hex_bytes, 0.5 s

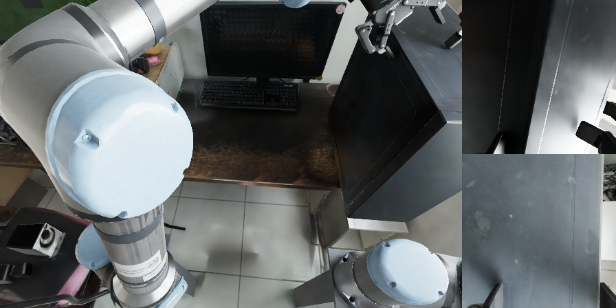R 464 287 443, -29 95 13, 95 30 -7, 88. L 368 269 461, 71 65 -25, 69 -71 12, 88. Camera 748, -3 82 58, 100 4 0

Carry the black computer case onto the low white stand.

8049567938008008000008038EA907800800800000
